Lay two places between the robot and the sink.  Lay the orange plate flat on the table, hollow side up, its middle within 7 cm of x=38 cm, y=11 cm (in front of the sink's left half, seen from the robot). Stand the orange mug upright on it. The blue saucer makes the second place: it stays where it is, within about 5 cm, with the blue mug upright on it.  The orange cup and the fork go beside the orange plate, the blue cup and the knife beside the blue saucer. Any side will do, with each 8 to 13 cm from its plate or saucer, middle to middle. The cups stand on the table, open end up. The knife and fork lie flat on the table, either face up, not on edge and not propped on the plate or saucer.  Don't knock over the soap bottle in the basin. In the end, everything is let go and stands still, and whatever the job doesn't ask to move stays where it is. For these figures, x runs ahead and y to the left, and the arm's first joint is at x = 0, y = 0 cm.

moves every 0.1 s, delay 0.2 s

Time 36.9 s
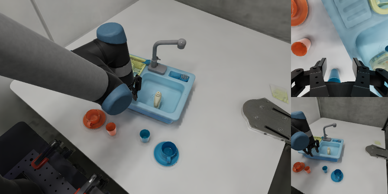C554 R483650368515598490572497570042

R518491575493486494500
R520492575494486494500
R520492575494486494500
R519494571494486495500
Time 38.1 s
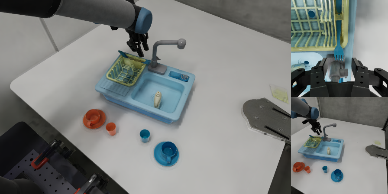C554 R497643420534593484543500590042

hold
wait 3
R503509498
R506518496
R508523494
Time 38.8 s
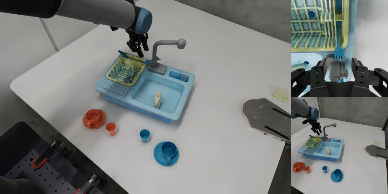C554 R497644420534593484543500590042

R508522494
R507518495
R505515496
R504511497
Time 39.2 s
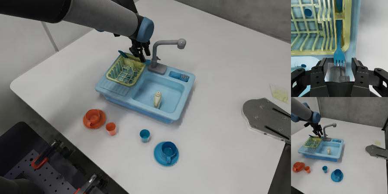C554 R500652418534593484543500590042

R503511497
R502507497500500500460
R501503498500500500460
R500499499500500500460
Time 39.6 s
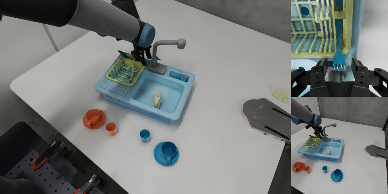C554 R501655418534593484543500590041

R500498499500500500475
R500499499500500500479
R501499499500500500479
R501499499500500500479
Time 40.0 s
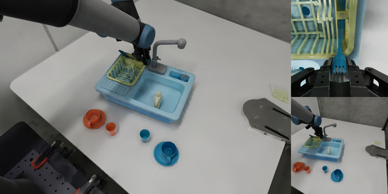C554 R501655418534593483543500590021

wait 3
R500488500
R500478500
R495462497502505501490
R490454494504509501490
R469467481508522502490
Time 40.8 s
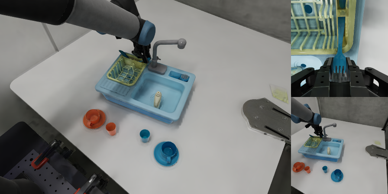C554 R500647417533593483546500589021

R451487470510531502490
R438504462512539503490
R438506463513538502490
R438508463513538502490
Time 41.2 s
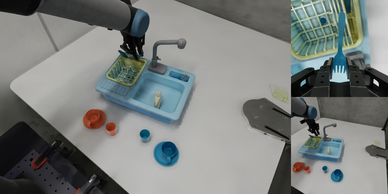C554 R483642406524596484576492565021

R438509463513537502490
R438509463512537503490
R438509463513537503490
R439510464512537503490
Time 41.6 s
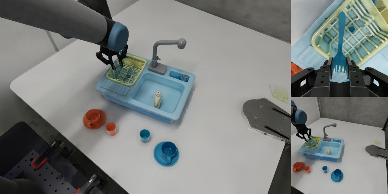C554 R461645392514598490597488521021

R439512464512536503490
R441518465511534503490
R442523465511532502490
R445532467510529502490
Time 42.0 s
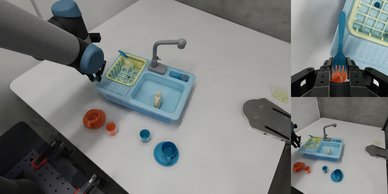C554 R442650380509600499598491481021

R447537468509527502490
R455542473507521502490
R461544477505516501490
R474536485503509501490
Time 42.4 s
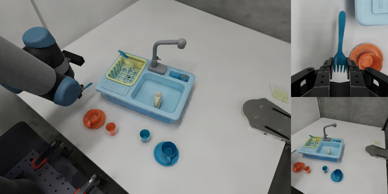C554 R421664368508599508584498446021

R482527489502506501490
R493513495
R496506497
hold
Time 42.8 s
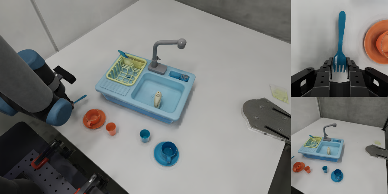C554 R416673364507599510580500440021

hold
R499509500
R499517500
R499519500
R500514500
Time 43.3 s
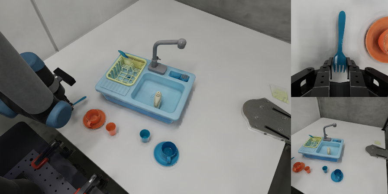C554 R416675364507599510580500440021

R500511500
R500510501
R500506501
R500503501
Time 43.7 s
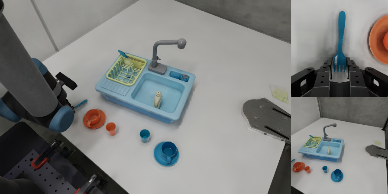C554 R415680364507599510580500440021

R500500501500500500519
R500500501500500500519
R500500501500500500519
R500500501500500500512
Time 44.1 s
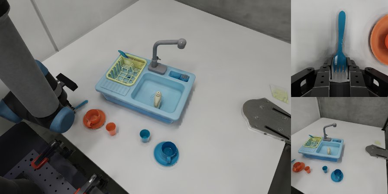C554 R415680364507599510580500440028

hold
hold
hold
hold
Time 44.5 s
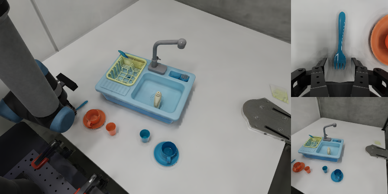C554 R415680364507599510580500440040

R500486500
R500472500500499500500
R508453510501487500500
R516446520502475500500
R530447537503461500500
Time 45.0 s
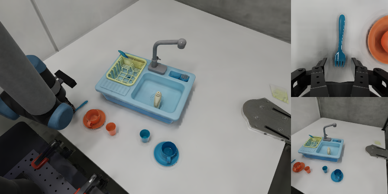C554 R417670366506599511585500447040

R538455545503456500500
R544463552502452500500
R544466552502452501500
R545468554502452501500
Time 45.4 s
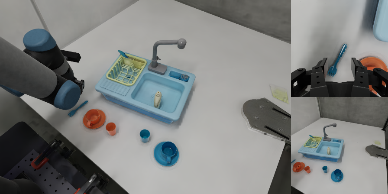C554 R428655379500599515600502492040

R546469554503452501500
R547474555503454500500
R548478556502456501500
R549487558502461501500
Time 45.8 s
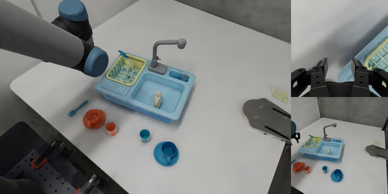C554 R444644399489598515586502550040

R551492559502464501500
R549503557502471500500
R547508554501476500500
R534511539500486500500
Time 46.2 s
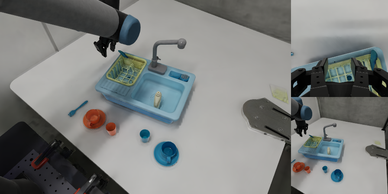C554 R464640423482598511552500586040

R524510527500491500500
R510507511500497500500
R505504504
R501502498
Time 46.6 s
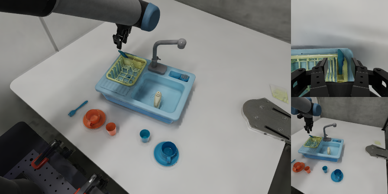C554 R471642433482598509542499591040

R501502499
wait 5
R497510500499498501500
R494519500499496501500
R493525501500496500500
R493524501501497500500
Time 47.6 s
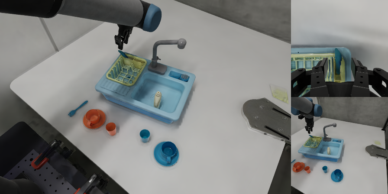C554 R471647433481598508540501592040

R495519501
R496515501
R497511501
R496511501
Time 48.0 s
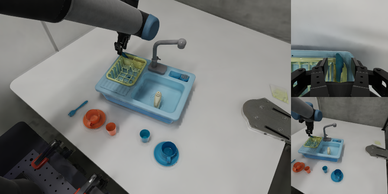C554 R469653433480598508538500593040

R497507501499500500460
R498503501499500500460
R499499500500500500461
R499498500500500500476
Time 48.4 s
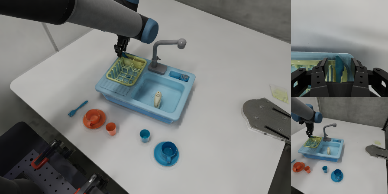C554 R469655433480598507538501593024

R499499500500500500485
R499499500500500500485
R499499501500500500485
hold
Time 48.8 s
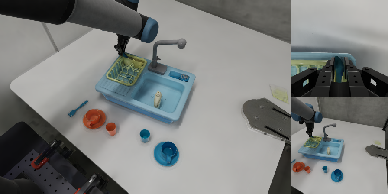C554 R469655433480598508538500593015

hold
hold
hold
R496490502
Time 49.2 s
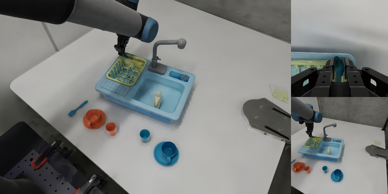C554 R469655433480598507538501593015

R492481503
R493462503
R496450502500501499490
R514456479496513498490
R529471455492525497490
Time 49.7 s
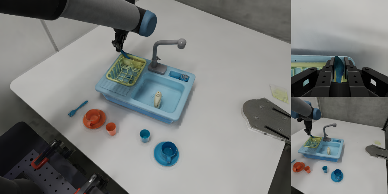C554 R467643433481598507539501592015

R542487436488533497490
R543492434488533496490
R543498433488532496490
R542499433489533496490
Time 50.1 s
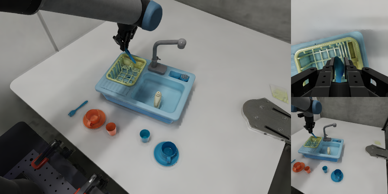C554 R478638415485599500567510574015

R542499433489532497490
R542499433488533497490
R542499432488532497490
R542499432488533497490
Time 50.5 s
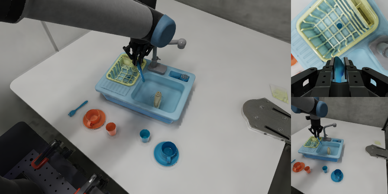C554 R494638391488599491591514539015

R542500432489532497490
R542502433489532496490
R541507433489529496490
R540512434490528497490
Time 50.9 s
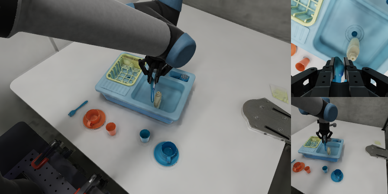C554 R511639364487597481599512493014

R539520435491524498490
R539526436492523498490
R537533438493519499490
R536538441494517499490
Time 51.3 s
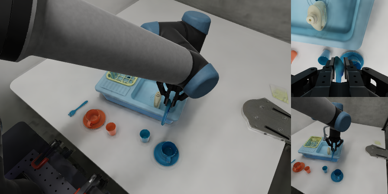C554 R524645344483595475594507465014

R533544444495513499490
R533547445495511499490
R531547449496509499490
R530545451497509500490
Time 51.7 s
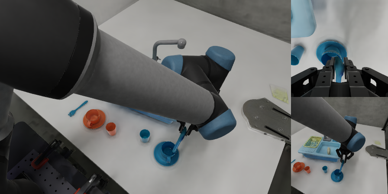C554 R537659323480594472586503448014

R522533464498507499490
R516523474498505500490
R507511489
R504506495
